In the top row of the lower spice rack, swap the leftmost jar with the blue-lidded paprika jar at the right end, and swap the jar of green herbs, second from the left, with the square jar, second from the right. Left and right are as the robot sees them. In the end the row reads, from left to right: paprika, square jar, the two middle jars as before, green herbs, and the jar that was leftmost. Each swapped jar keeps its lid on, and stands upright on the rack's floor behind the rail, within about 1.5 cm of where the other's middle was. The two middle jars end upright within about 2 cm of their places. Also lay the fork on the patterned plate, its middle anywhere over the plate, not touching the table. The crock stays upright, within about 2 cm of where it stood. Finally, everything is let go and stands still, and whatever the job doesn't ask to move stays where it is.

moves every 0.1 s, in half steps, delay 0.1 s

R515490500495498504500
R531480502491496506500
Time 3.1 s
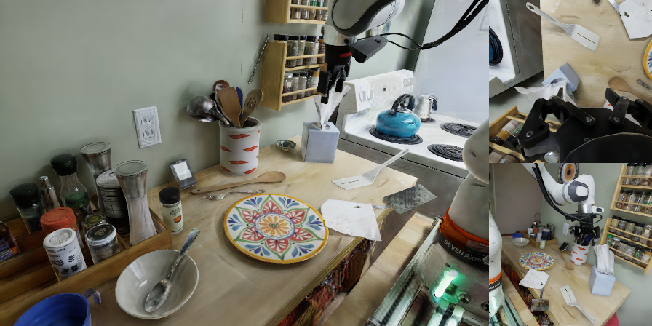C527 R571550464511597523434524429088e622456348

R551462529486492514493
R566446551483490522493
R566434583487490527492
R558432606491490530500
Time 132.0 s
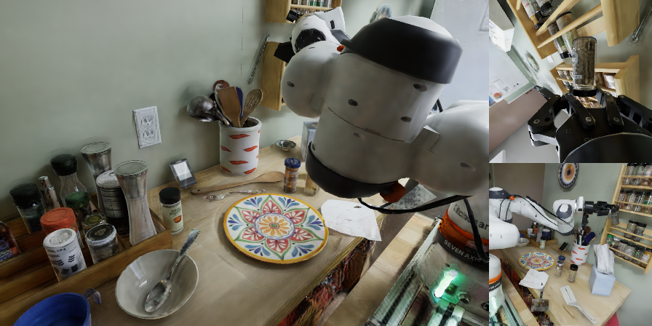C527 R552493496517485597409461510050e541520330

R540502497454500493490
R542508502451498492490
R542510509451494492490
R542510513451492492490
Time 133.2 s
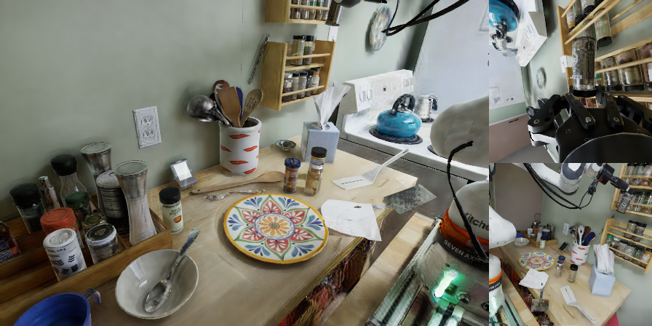C527 R576472501508538592402487514050e587465331

R531514591458450491490
R521518584465448493490
R511524575472446494490
R506528569479446496490
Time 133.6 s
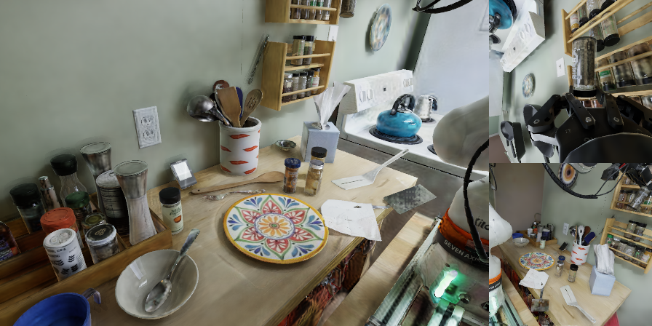C527 R586466512490552585401490495050e606457344

R500536563486444497490
R496544558490444497490
R491554551496444500490
R487560547500446500490
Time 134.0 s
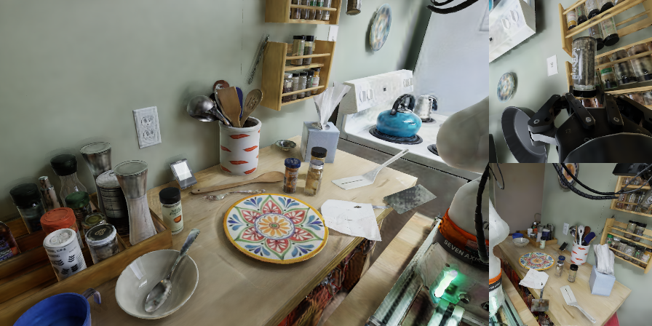C527 R591465519470553579405488472050e613456353

R482566540505446502490
R479570532510444504490
R476574527513444505490
R475578523517444506490
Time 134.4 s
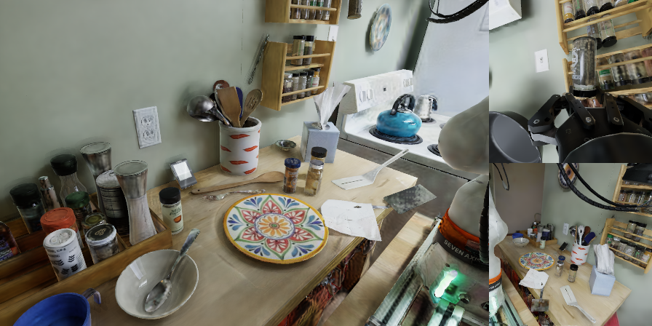C527 R593468524449545573415487449050e615456360

R472580520520446507490
R468582517523446508490
R467584514525448509490
R468586511525450509490
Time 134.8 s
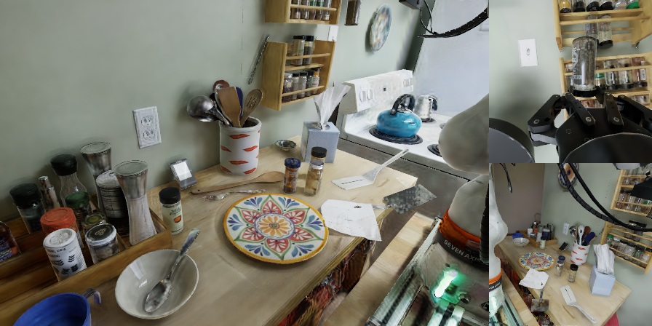C527 R593473525431532565430492429050e617457366

R469586508528450510490
R470586506529452512490
R469584504529452514490
R467584505529454514490
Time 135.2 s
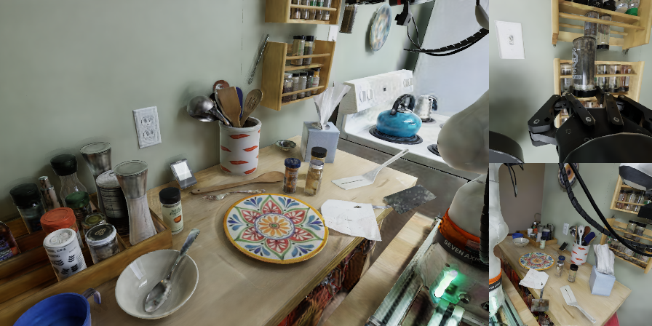C527 R592479526416513552448503415050e619460376

R467580503529456514490
R465578504528458515490
R467572503525462514490
R467566503520466511490
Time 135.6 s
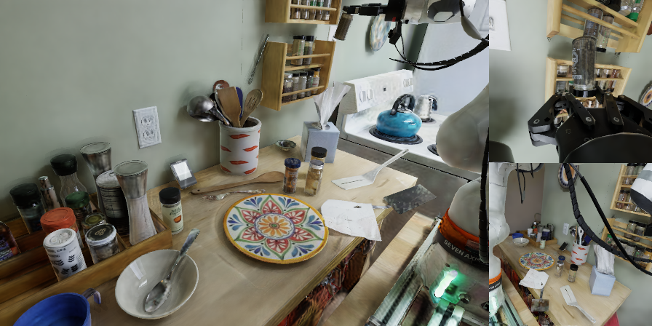C527 R591485526408498538462516409050e621464387

R467562503518468512490e501548586
R466558501518470512490e499550582
R463558500518470512490
R461562501515470511490
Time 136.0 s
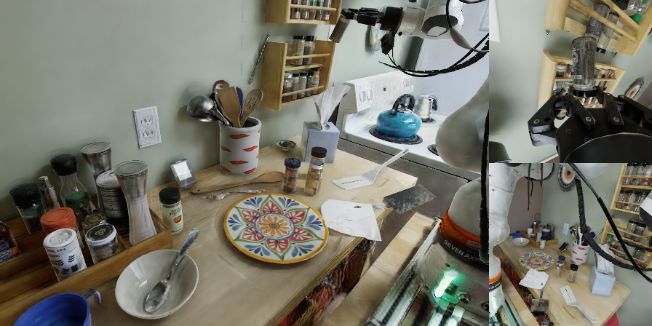C527 R591486527405488530468525409050e622468395

R460560501515470511490
R462558503515470511490
R467556503513472510490
R470554501511474511490
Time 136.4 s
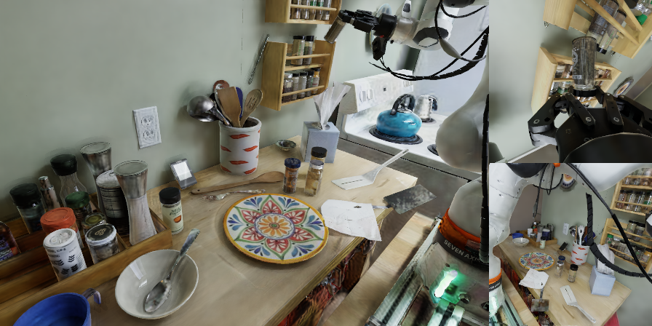C527 R588488528404479518475536410050e623474404

R473550498505478507490
R474548495500482504490
R475546491494484502490
R474542489494486500490
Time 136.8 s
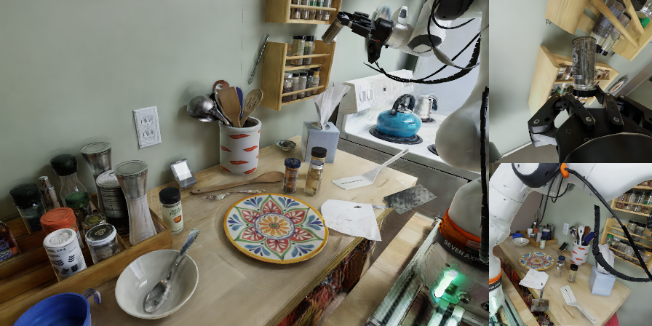C527 R588489530404475514477540411050e624478409

R475542486492486501490
R475542486491486499490
R478542489491488499490
R484536492493492499490
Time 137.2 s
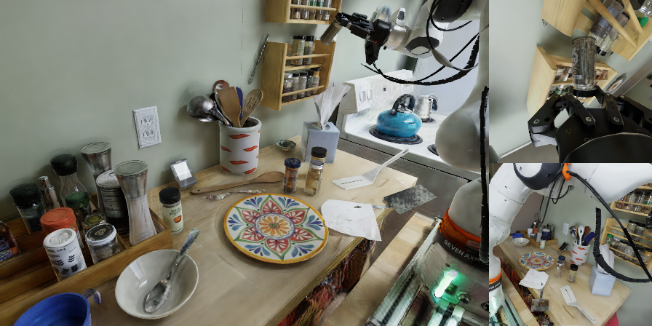C527 R586491529404474511479539410050e624479410

R491522493495494498490
R496506495
R498496496
R501492497
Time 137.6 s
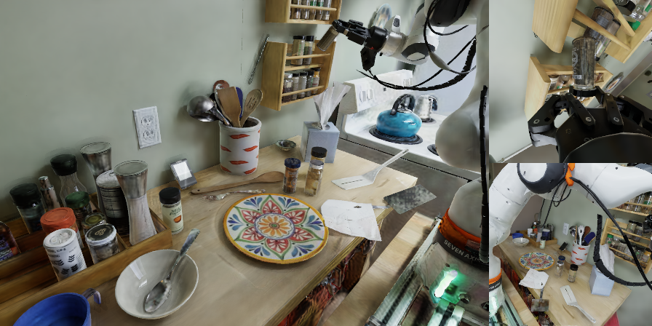C527 R584495528404474509482537409050e624481412

R501494497
R504498498
hold
hold
